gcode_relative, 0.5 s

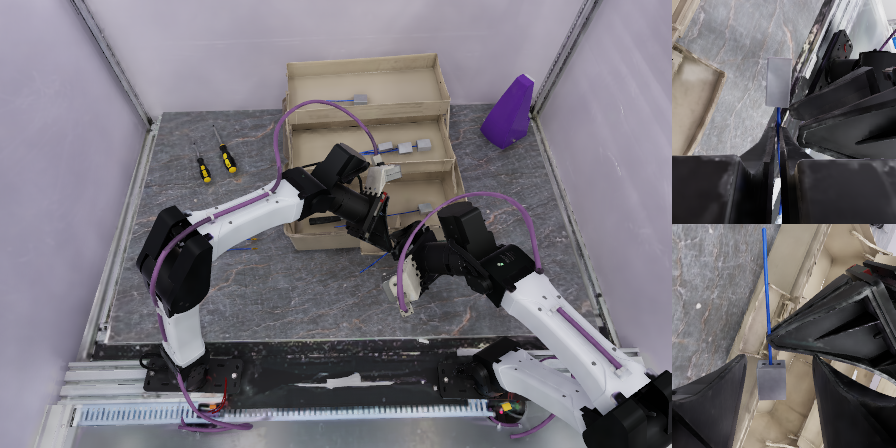R 218 -115 184, 28 72 -63, 54 42 73, 53. L 235 -96 172, -10 -81 -58, -58 -43 70, 1. Camera -166 -18 943, 50 3 -86, 2 -100 -2

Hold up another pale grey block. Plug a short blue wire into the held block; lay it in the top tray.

T1 G91 G1 X-4.6 Y-46.1 Z-0.5 A-0.1 B7.2 C-9.3 S52.4
T2 G91 G1 X47.5 Y14.5 Z19.2 A2.6 B-14.4 C-2.6 S0.0
